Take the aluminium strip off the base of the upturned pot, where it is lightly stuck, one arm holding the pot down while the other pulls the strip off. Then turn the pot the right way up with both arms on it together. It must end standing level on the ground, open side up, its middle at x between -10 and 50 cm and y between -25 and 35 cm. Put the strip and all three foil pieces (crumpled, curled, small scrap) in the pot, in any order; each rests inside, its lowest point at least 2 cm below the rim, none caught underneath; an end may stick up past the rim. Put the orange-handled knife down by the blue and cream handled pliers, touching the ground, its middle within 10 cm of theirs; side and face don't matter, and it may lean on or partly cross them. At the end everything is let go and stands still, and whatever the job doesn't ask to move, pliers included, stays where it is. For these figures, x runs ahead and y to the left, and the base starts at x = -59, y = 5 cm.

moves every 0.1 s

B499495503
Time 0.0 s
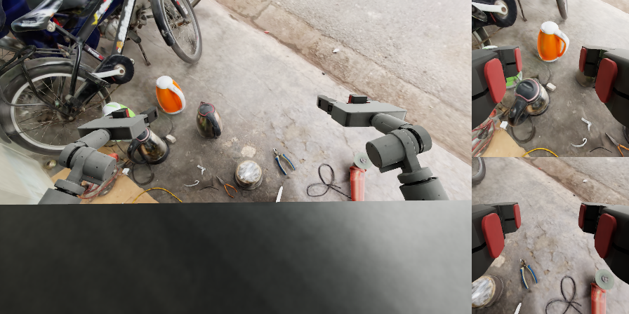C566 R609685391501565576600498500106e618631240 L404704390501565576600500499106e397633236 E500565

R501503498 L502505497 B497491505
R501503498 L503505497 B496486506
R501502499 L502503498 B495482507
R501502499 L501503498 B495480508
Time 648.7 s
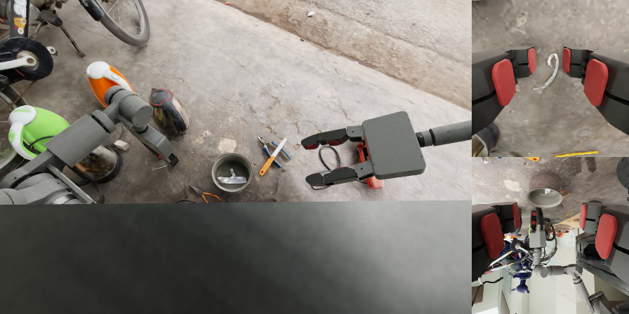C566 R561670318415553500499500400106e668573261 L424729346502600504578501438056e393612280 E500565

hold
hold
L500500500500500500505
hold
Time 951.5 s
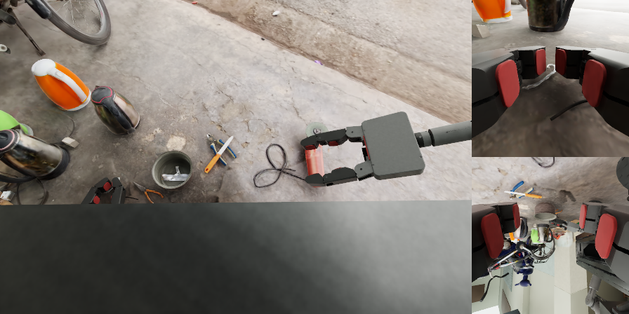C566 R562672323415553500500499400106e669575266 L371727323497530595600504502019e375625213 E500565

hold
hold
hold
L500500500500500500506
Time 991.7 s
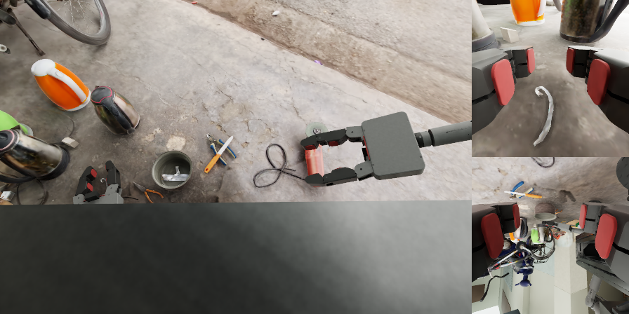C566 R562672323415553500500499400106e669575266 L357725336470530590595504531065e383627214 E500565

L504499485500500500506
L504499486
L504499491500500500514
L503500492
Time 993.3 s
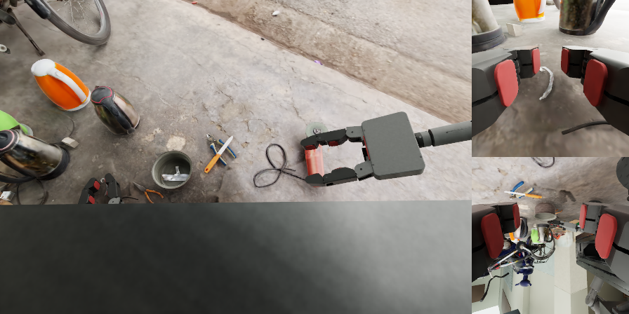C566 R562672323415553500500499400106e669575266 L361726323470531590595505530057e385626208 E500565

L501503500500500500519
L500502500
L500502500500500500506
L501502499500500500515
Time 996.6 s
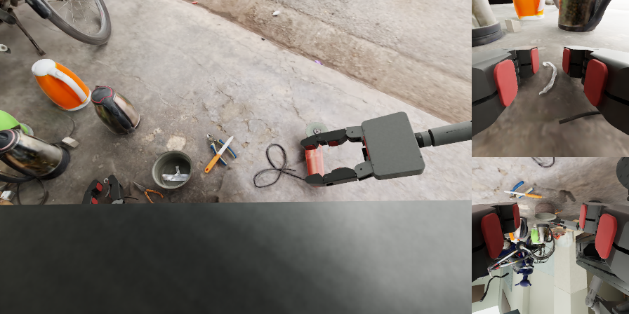C566 R562672323415553500500499400106e669575266 L363729323470530591595505530047e389628214 E500565

hold
L500499500500500500510
hold
L500500500500500500505
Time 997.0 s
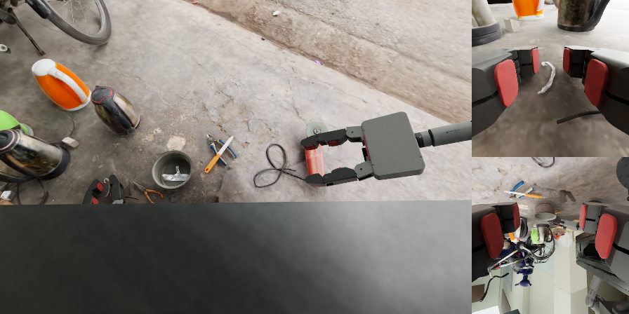C566 R562672323415553500500499400106e669575266 L363729323470530591595504530051e389628214 E500565

hold
hold
hold
hold
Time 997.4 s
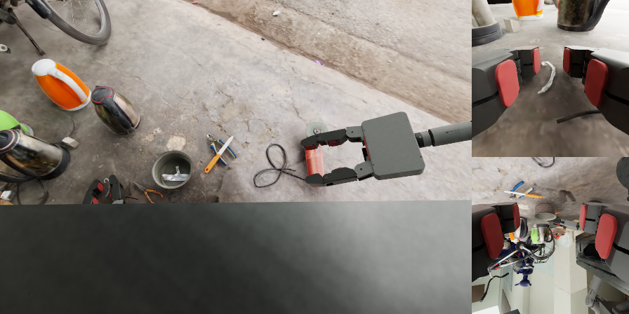C566 R562672323415553500500499400106e669575266 L363729322470530591595505530051e389628214 E500565

hold
L500500499
L500501499
hold
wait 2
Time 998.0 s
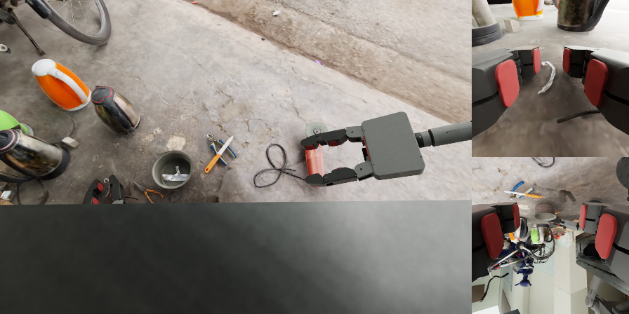C566 R562672323415553500500499400106e669575266 L363729322470529591595505530051e389628214 E500565

hold
L501500498
L502501497
L502501497
L502500498
L502500497
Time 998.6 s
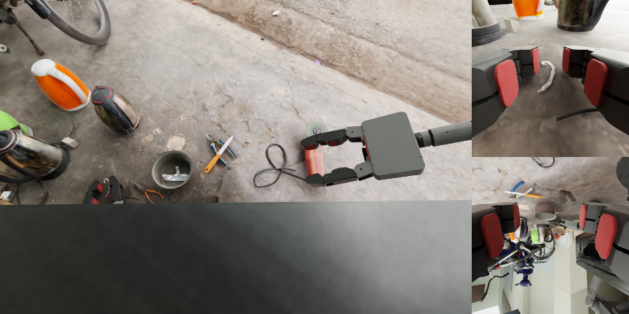C566 R562672323415553500500499400106e669575266 L363729322470529591595505530048e390629214 E500565

L503500497
L503500497500500501509
L502501498
L501501498500500500506
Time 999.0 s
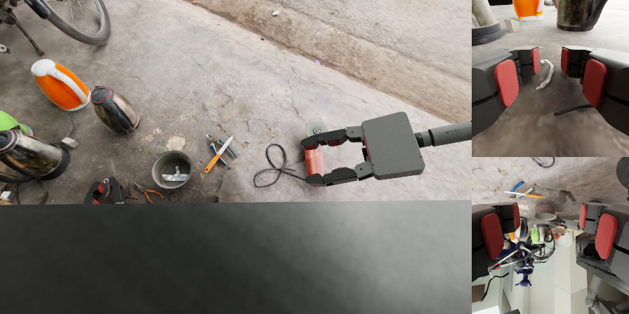C566 R562672323415553500500499400106e669575266 L364729321470529591595505530049e391629215 E500565

L502500497
L502500497
L501501498
hold
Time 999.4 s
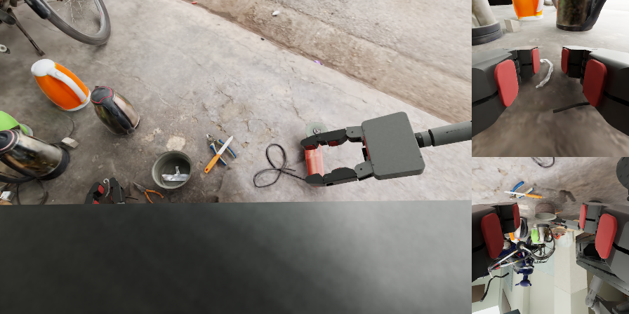C566 R562672323415553500500499400106e669575266 L365729320470529591595505530050e391629215 E500565

hold
hold
hold
L501501500500500500488
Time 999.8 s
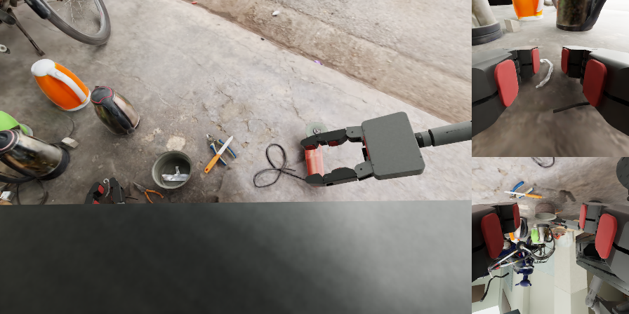C566 R562672323415553500500499400106e669575266 L365729320470529591595505530036e391629215 E500565

L501502500500500500488
L501501500500500500512
L501501500499500500505e498499496
Le497498495
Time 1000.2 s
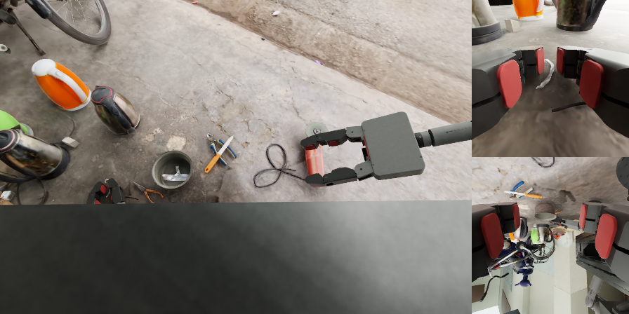C566 R562672323415553500500499400106e669575266 L365729320470529591595505530036e392629215 E500565

L500502498
hold
hold
hold
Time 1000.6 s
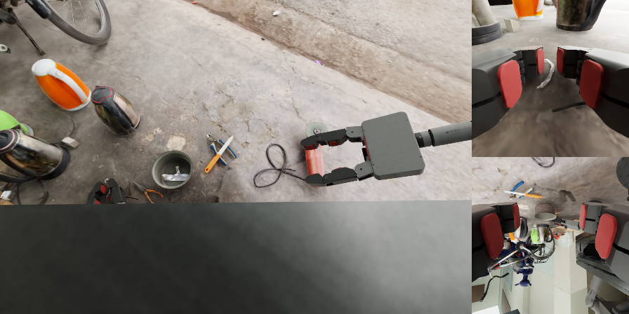C566 R562672323415553500500499400106e669575266 L365729320470529591595505530036e392629215 E500565

L500502499500500500464
L500503500500500500464
L500503502
L500503501
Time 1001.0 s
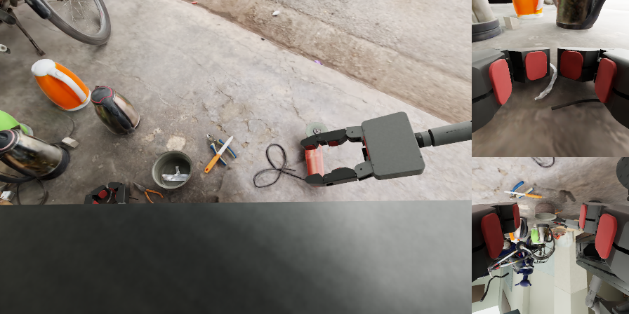C566 R562672323415553500500499400106e669575266 L365731320470529591595504530002e393630218 E500565

L500503501
L500503501
hold
L500501500e498499497
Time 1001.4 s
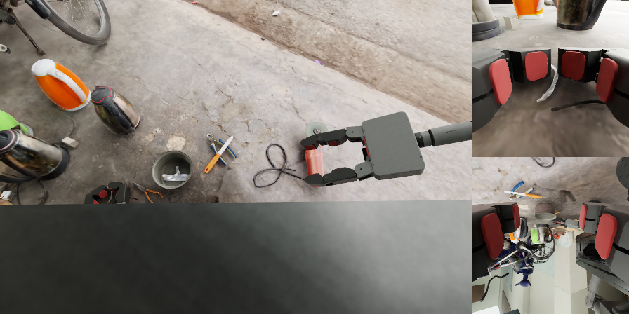C566 R562672323415553500500499400106e669575266 L365731321470529591595503531001e395631222 E500565

Le497499494
Le496499494
L500500500500500500500
hold
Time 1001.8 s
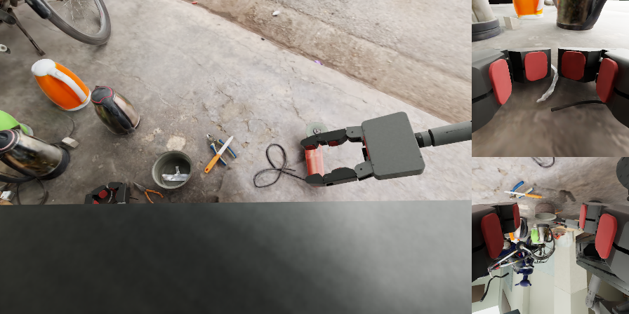C566 R562672323415553500500499400106e669575266 L365731321470529591595503531001e395631222 E500565

L500500499
L500499499
hold
Le497499494
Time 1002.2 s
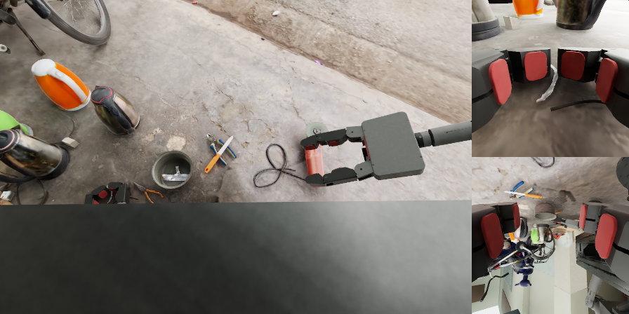C566 R562672323415553500500499400106e669575266 L365731320470529591595503531001e394630220 E500565

hold
hold
hold
L500497500
